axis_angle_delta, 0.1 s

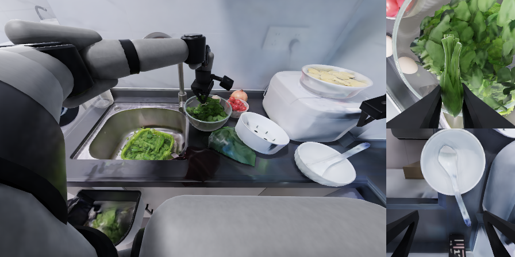R 286 -405 190, 0 0 -100, 100 1 0, 89. L 543 22 126, 9 -8 -99, -93 34 -11, 24. Base. Camera 66 62 436, 70 1 -72, 1 -100 0

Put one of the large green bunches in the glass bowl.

right position: 0.0 0.0 0.0
left position: 0.2 -0.7 -2.4; rotation: 0.02 0.73 -0.69 1.4; gripper: 2.3
base: 0.0 0.0 0.0
